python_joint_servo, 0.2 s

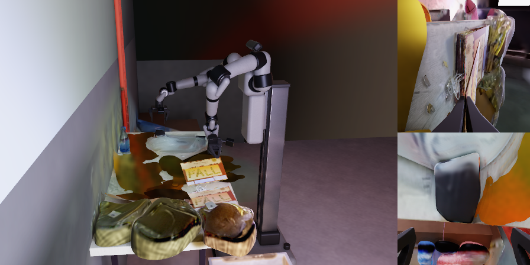R joints -37 51 -32 -80 -28 1 -77, 523 -358 124, 5 0 -100, 99 11 5, 89. L joints -83 21 -125 -104 -26 3 -97, 225 250 113, -7 89 -45, -1 45 89, 2. Camera 480 1865 840, -9 -93 -34, -100 10 0
right.servo_j([-0.641, 0.894, -0.554, -1.394, -0.489, 0.013, -1.337])
right.gripper.move(0.089)
left.servo_j([-1.443, 0.361, -2.181, -1.811, -0.448, 0.055, -1.696])
left.gripper.move(0.002)

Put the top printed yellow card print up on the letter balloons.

right.gripper.move(0.090)
left.servo_j([-1.440, 0.127, -2.189, -1.800, -0.350, 0.142, -1.688])
left.gripper.move(0.000)
